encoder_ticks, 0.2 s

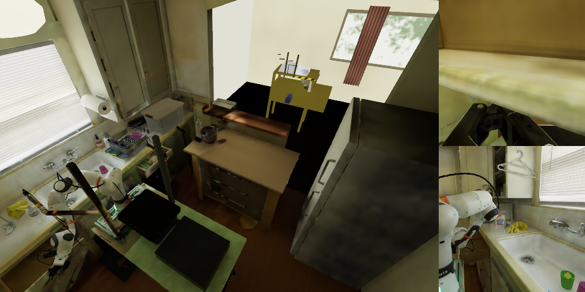R joints 31 77 51 -110 -143 144 -3, 15 650 11, 6 61 -79, 1 -79 -61, 63. Camera -1320 489 1755, 39 -66 -64, -86 -51 0
2399,2922,2623,797,417,3683,2012,63

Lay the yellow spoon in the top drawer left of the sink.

2407,2912,2623,798,429,3676,2005,62
